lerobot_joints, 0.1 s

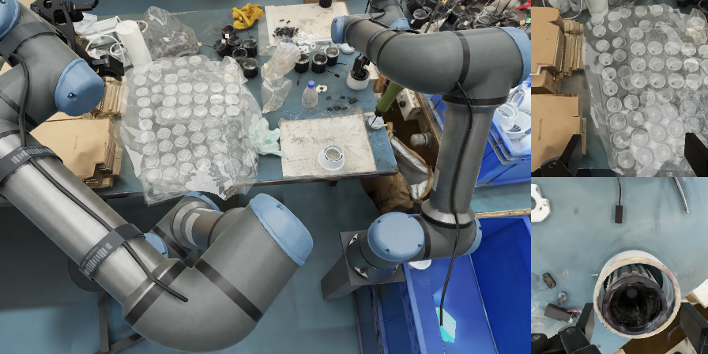R joints -89 -125 -82 -63 90 -46, 697 -422 74, 0 0 -100, 73 -68 0, 74. L joints -44 -53 -110 -85 70 41, 373 363 430, 49 0 -87, 0 -100 0, 88. Camera -194 24 961, 46 -3 -89, -9 -100 -1
{"right_j1.pos": -88.6, "right_j2.pos": -125.4, "right_j3.pos": -82.1, "right_j4.pos": -62.5, "right_j5.pos": 90.3, "right_j6.pos": -46.3, "right_grip.pos": 85, "left_j1.pos": -44.5, "left_j2.pos": -53.0, "left_j3.pos": -110.2, "left_j4.pos": -85.2, "left_j5.pos": 69.5, "left_j6.pos": 40.5, "left_grip.pos": 100}

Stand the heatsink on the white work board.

{"right_j1.pos": -88.6, "right_j2.pos": -126.2, "right_j3.pos": -83.1, "right_j4.pos": -60.8, "right_j5.pos": 90.3, "right_j6.pos": -48.8, "right_grip.pos": 84, "left_j1.pos": -44.5, "left_j2.pos": -53.0, "left_j3.pos": -110.2, "left_j4.pos": -85.2, "left_j5.pos": 69.5, "left_j6.pos": 40.5, "left_grip.pos": 100}
